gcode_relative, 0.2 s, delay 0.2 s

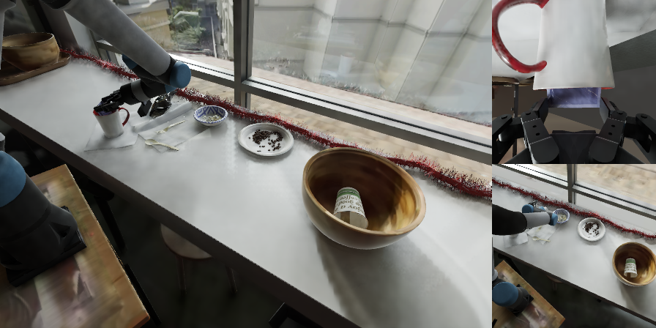R 308 435 133, -73 60 -33, -64 -77 0, 63. Camera 145 -541 589, 51 54 -67, 74 -67 2

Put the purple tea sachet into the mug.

G91 G1 X0.0 Y0.0 Z0.0 A0.0 B0.0 C0.0 S80.3
